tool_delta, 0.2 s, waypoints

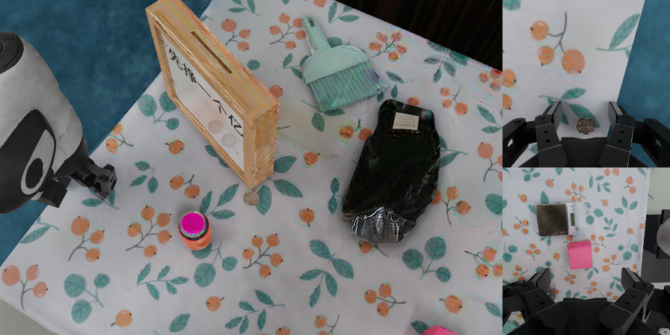R 292 479 6, -3 100 -1, -52 -3 -85, 85. L -262 756 305, 0 100 -2, -95 0 31, 55. Camera 779, -1 91 40, 100 1 0

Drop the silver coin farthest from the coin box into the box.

L479498503499500503501
